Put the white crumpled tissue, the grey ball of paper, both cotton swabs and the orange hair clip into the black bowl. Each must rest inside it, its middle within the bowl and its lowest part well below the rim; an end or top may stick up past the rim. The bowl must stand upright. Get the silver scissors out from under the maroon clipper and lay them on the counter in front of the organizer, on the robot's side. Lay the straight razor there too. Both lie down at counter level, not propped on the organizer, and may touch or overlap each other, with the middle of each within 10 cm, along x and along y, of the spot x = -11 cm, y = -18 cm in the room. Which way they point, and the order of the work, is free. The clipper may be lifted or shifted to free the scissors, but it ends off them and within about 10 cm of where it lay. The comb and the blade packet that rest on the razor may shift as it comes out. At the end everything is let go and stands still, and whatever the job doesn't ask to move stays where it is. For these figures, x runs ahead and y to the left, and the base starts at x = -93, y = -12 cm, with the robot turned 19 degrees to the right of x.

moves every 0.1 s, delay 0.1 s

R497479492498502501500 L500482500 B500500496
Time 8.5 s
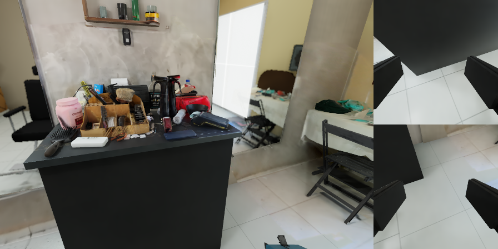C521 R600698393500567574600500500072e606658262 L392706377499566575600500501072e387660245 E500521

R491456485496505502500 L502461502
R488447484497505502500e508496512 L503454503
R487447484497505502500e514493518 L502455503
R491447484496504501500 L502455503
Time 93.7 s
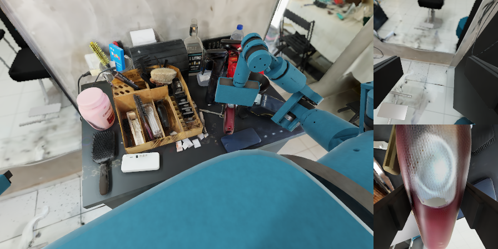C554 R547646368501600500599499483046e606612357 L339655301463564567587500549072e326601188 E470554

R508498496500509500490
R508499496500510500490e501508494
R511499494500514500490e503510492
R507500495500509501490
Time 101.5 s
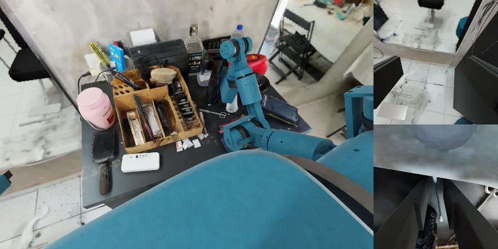C554 R544663398489599501501501400018e565633340 L339655301463564567587499549072e326601188 E470554

R500503500
R500500500
R500500500
R500500500
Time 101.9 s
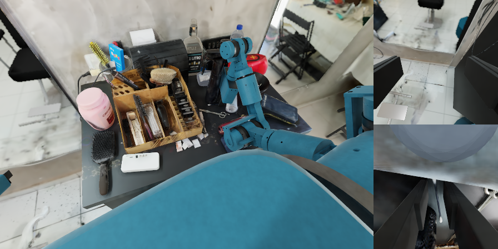C554 R544663398489599501501501400018e565633340 L339655301463564567587499549072e326601188 E470554

R500499499
R500498499
hold
R500500500500500500483
R500500500500500500483
R500500500500500500494
hold
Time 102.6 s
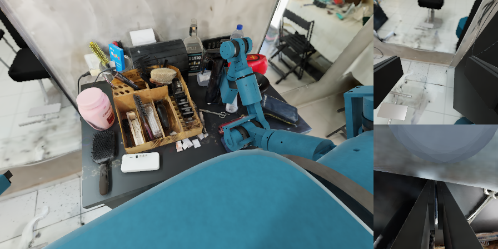C554 R544663398489599501501501400002e565634340 L339655301463564567587499549072e326601188 E470554

hold
hold
R496497496502502507499
R493494493503504513499
R495496493502503510499
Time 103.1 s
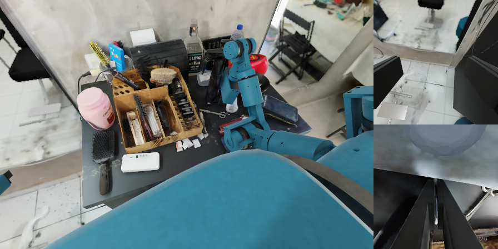C554 R543662397483598503499503400002e565634339 L339655301463564567587499549072e326601188 E470554

R498486497501501504499
R500475500
R499472502
R499474501
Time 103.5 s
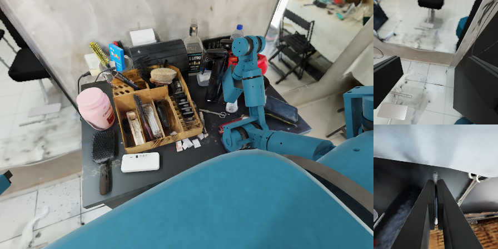C554 R543656395477597504497503400002e564634339 L339655301463564567587499549072e326601188 E470554

R500485501
R500495501
hold
hold
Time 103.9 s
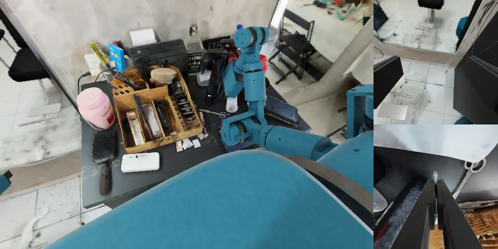C554 R542650396476597505497504400002e562631342 L339655301463564567587499549072e326601188 E470554

hold
R508492494503508500499
R517484489505516501499
R519482487506517502499
R520482486507517502499
R511490492504510501499
